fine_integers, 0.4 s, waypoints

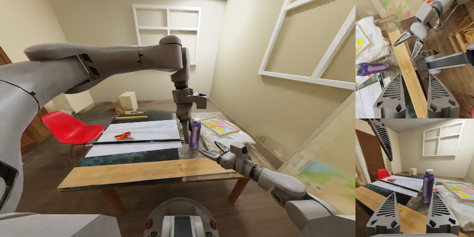R 326 -154 271, 82 51 -26, 53 -85 0, 119. L 290 -31 388, -5 -17 -98, -97 26 0, 89. Base. Head 0 30. Camera -116 26 725, 86 0 -51, 1 -100 0
32562,-15443,27074,-21676,-6190,-16607,11858,29022,-3108,38821,18202,-23803,1617,8947,0,0,0,0,5259

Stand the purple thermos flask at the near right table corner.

32584,-15428,27050,-21706,-6200,-16597,11847,29022,-3107,38821,18225,-23806,1646,9034,1959,-340,26,0,5259
